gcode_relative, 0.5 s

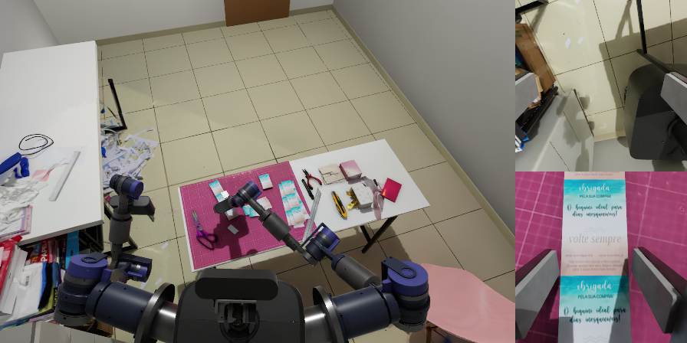R 547 127 37, 43 26 -87, 52 -85 0, 51. L 415 485 125, -1 2 -100, 1 -100 -2, 90. Camera -157 -42 1381, 55 1 -83, 2 -100 0

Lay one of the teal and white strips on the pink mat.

T1 G91 G1 X0.7 Y0.3 Z-8.9 A0.3 B-0.2 C0.3 S66.0
